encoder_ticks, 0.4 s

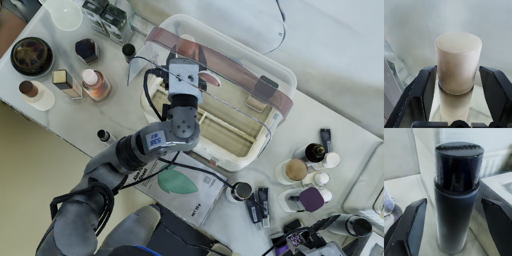R joints 6 -23 5 -21 27 5 -34, 289 -263 97, 91 -38 -15, -39 -92 0, 53. L joints -48 25 -17 -11 -48 38 77, 403 183 197, 85 50 -17, 51 -86 0, 43. Camera 164 17 863, 17 11 -98, 54 -84 0
2111,1790,2101,1811,2356,2100,1661,53,1497,2338,1854,1927,1507,2481,2919,43

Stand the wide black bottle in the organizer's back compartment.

2054,1785,2081,1892,2370,2093,1692,54,1517,2298,1875,1871,1540,2524,2939,42
